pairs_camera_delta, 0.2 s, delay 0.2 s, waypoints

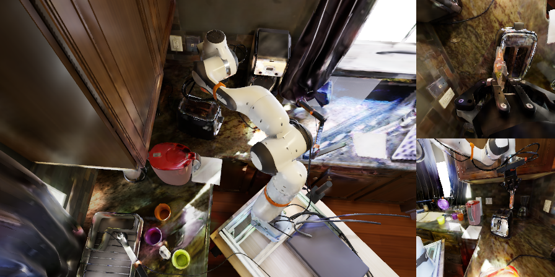R -7 -292 1316, -9 26 96, -34 90 -27, 19. Camera 1392, 0 -45 -89

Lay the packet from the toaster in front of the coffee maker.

position x=+120 y=+58 z=+27 rotation rx=+26.2 ry=+7.3 rz=-4.5 grip=-19
